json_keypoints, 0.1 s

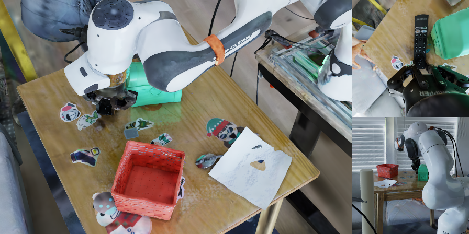R 772 -122 25, 5 -26 -96, -74 64 -21, 33. Camera 968 502 783, -33 -53 -78, -85 53 1
{"arm": {"points": [766.5, -90.3, 140.5, 792.0, -138.8, 30.5, 752.5, -105.0, 19.3]}}

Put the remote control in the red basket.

{"arm": {"points": [775.4, -90.1, 193.3, 799.6, -123.7, 80.3, 784.6, -111.5, 75.2]}}
